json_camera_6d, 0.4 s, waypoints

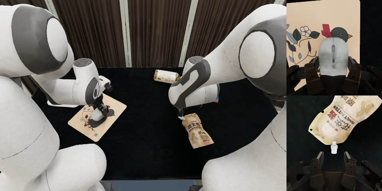R 204 78 909, 0 64 77, -55 64 -53, 45. L -226 82 922, 1 63 77, 80 46 -39, 57. Camera 825, 0 -64 -77
{"right": {"position": [0.204, 0.078, 0.909], "rotation": [0.835, 0.423, -0.352, -0.550, 0.644, -0.531], "gripper": 0.045}, "left": {"position": [-0.226, 0.082, 0.922], "rotation": [0.601, -0.621, 0.503, 0.799, 0.462, -0.386], "gripper": 0.057}}

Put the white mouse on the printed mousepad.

{"right": {"position": [0.204, 0.078, 0.909], "rotation": [0.836, 0.420, -0.352, -0.548, 0.644, -0.533], "gripper": 0.045}, "left": {"position": [-0.259, 0.064, 0.944], "rotation": [0.553, -0.644, 0.528, 0.833, 0.422, -0.358], "gripper": 0.018}}
